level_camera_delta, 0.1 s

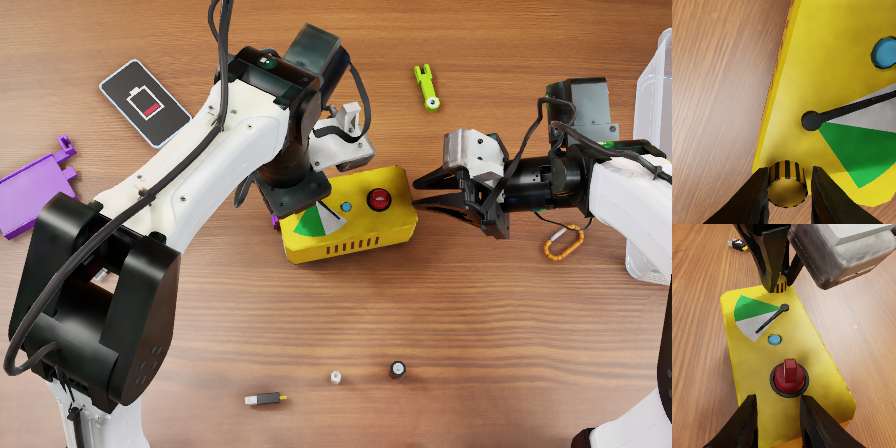R 109 791 295, -90 42 6, 7 -1 100, 20. L -45 822 307, 1 100 0, 48 -1 -88, 18. Camera 906, 1 95 31, 100 -1 0

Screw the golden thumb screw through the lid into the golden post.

R500500500500500500499 L499500500501537501494
